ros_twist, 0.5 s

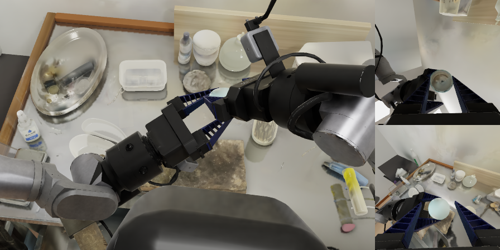R 460 -48 259, 57 57 -60, 63 -77 -13, 86. L 455 -46 225, 55 -79 26, 83 53 -14, 58. Camera 2 -4 851, 54 2 -84, 9 -100 3

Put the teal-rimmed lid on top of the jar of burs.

right_twist: {linear: {x: -0.006, y: 0.000, z: -0.031}, angular: {x: -0.01, y: -0.01, z: 0.00}}
right_gripper: {position: 0.078}
left_twist: {linear: {x: 0.000, y: 0.000, z: 0.000}, angular: {x: 0.00, y: 0.00, z: 0.00}}
left_gripper: {position: 0.051}
